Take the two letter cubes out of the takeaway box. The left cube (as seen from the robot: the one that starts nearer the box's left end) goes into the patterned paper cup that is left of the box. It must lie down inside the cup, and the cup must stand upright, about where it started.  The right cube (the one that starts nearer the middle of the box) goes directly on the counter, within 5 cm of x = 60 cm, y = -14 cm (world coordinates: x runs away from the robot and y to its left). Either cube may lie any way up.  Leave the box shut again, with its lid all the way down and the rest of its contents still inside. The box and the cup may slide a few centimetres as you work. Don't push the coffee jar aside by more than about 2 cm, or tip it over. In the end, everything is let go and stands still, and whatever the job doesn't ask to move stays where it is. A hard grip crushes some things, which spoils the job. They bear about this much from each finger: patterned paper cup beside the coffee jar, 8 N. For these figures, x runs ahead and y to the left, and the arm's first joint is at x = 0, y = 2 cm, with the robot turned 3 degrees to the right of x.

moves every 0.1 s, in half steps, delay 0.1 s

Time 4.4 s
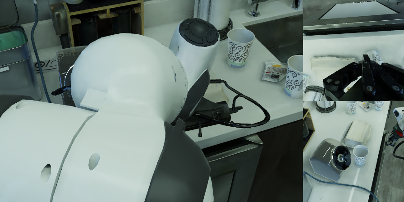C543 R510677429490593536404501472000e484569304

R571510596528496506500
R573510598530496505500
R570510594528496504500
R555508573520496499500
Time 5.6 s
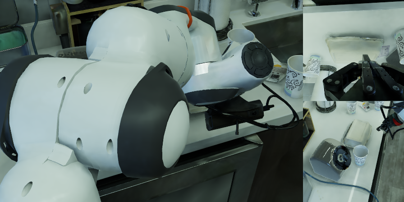C543 R529680454481578559405500470000e481577330

R514498523509496502500
R514498523509496502500
R516498525509496504500
R513498520507496502500
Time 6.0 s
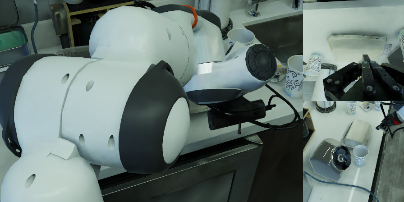C543 R530681456480577561405500470000e482578332

R510498516505496503500
R507496513
R502496510
R502494510
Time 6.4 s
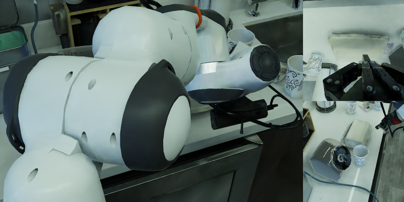C543 R531681457479576562405499469000e482579334

R502494508
R503496505
R505498503
hold
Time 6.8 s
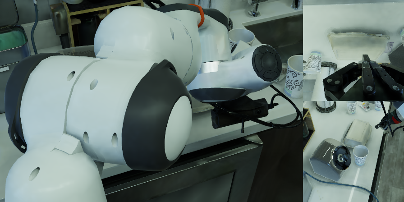C543 R532680458478575563405499468000e483579334

hold
hold
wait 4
R500512500504502501500
R500524502509500502500
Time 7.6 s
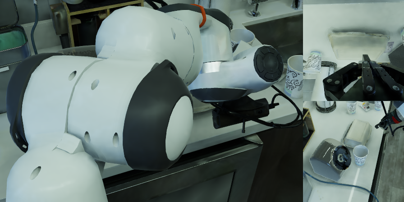C543 R532680459478574563405499468000e483580335

R504554501517500504500
R506580499524500506500
R507584494522500507500
R507592494525498508500
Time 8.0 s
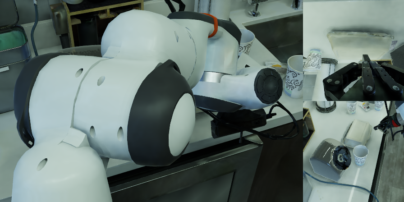C543 R532685460476568570405499468000e484581337

R502586500525498508500
R500576502527498508500
R497568505518498506500
R496556507511498503500
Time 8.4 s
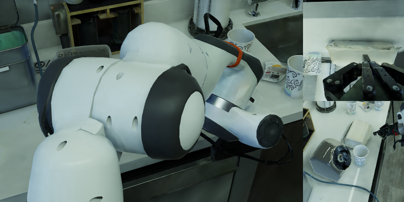C543 R533699461473555579405499468000e488588345

R494542510506500501500
R495532514
R495524512
R496516507
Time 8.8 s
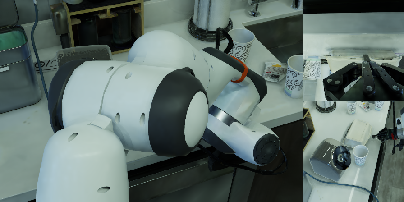C543 R532706462472552581405499468000e490592349

R497516505502498501500
R499516504
R499518504
R499522506
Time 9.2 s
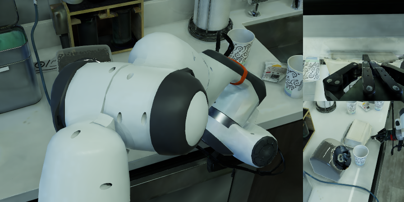C543 R532708463472551581405499468000e490593351

R497518505
R497514503
R498508500
R498504499
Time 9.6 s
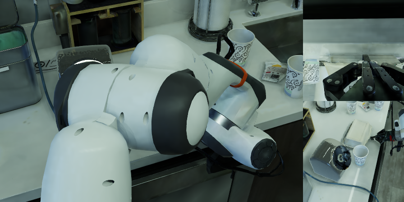C543 R532711464472551581405499467000e490595352

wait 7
R497500505
R493500514
R492494525
R491486533
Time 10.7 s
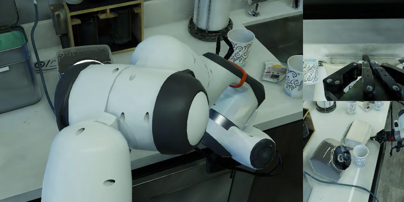C543 R531711465471550581406499467000e490595353

R492478537
R494476536
R494474534
R493472532494504499500
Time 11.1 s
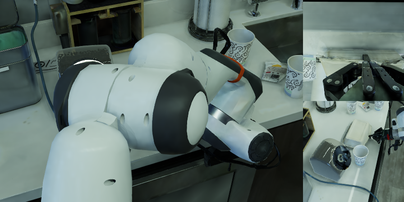C543 R529707469470548582406500466000e490595353

R494460528487504497500
R493448522483504496500
R492424518471504492500
R492404516465504490500
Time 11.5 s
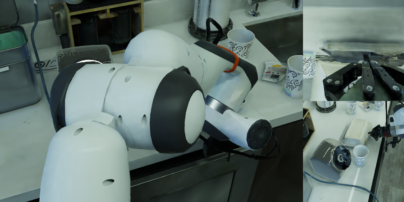C543 R529704473470549582406500466000e489595353

R489386530457504486500
R486376543455506482500
R481384564452508481500
R477394582452510479500
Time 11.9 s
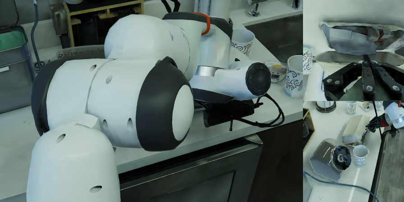C543 R526688478472567568407498463000e484591349

R479422592458510479500
R478446596463508482500
R489476583470508485500
R495492581472508486500
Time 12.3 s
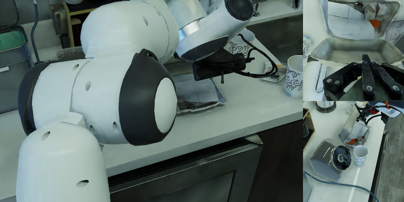C543 R520674488477581555407498464000e480593352

R495496581474508486500
R494496576476506485500
R494494569480506486500
R501496547485510489540
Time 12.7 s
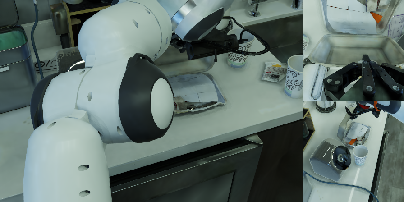C543 R518673497480587545406497465000e480602360

R506498525487514491540
R508498498485526496540
R505496478481536498530
R502496465478546501520
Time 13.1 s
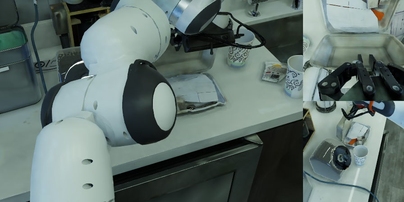C543 R518674500483590541404495471026e481608364

R495496454476550502511
R489500447474554504500
R486502442472556505500
R483502438473556507500
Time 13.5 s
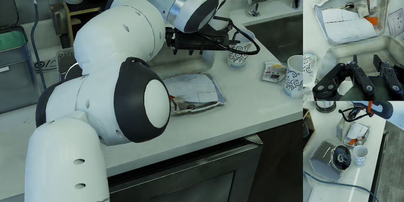C543 R519676495488593534401489493042e478608363

R485502438473556507500
R483502440475556506500
R484504442475556506500
R483504447476558504500
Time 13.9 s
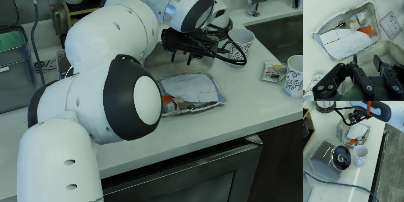C543 R517679489490596525403484520042e476606363

R484506450480560501500
R483506455481560496500
R481506457483560496500
R482508459483562496500
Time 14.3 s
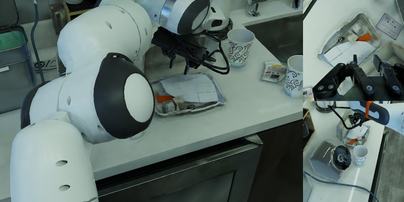C543 R516682483492598518413485546042e473606362

R482508461482562494500
R485512464482562494500
R486514468484560494500
R489516472484558492500
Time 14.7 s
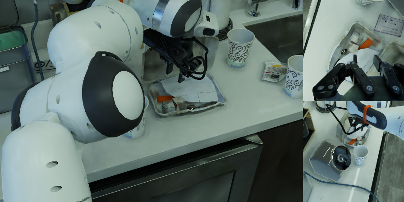C543 R514685479494599512427487567042e470605362

R492516475484554492500
R493512481487546491500
R494508485489540490500
R495504487489536490500
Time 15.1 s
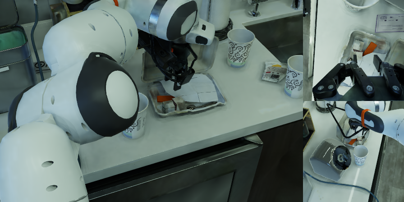C543 R512690476495600506446492584042e468607363

R493504487489534490500
R494500491491530490500
R495498495491526490500
R495496495493524489500
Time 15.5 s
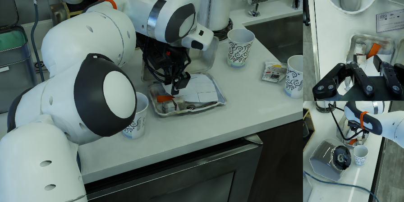C543 R511693474495600502459496591042e467608363

R498492499495518489500
R498488500495512489500
R499486502497508488500
R499484502497508488500
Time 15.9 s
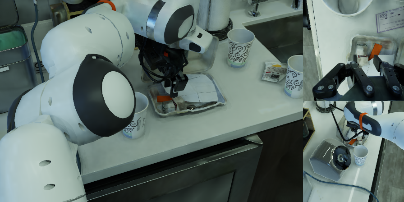C543 R511694473495600501465497593042e466609364

R499484504497508488500
R499484502497506488500
R497486503498504490500
R499492502499504494500
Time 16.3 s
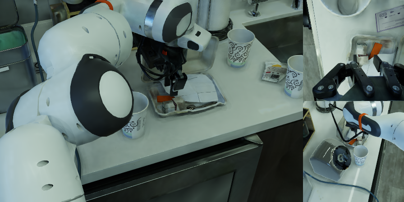C543 R510693474498600500466499594042e466609364

hold
R504500499
R506502499
hold
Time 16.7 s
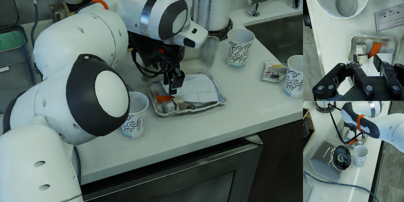C543 R510692474500600500468500595042e465609364

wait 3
R498522500500502502500
R496544501500506502500
R494562501500506502500
R495568503502506501500
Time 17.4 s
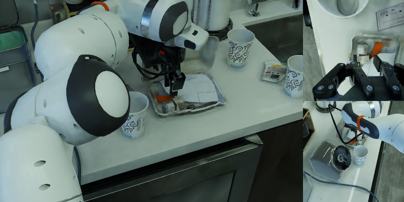C543 R511693473500600499469501595042e465610364

R496564507504506501500
R496546509507504502500
R495536512507504502500
R495528512509504504500
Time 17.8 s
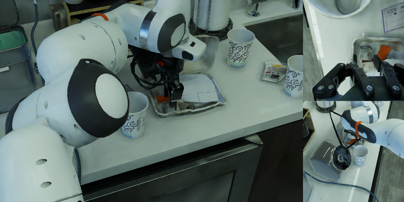C543 R511703472502600496470504595042e464613366

R493526512509504504500
R493524512509502504500
R493526512510502506500
R493526512510502506500
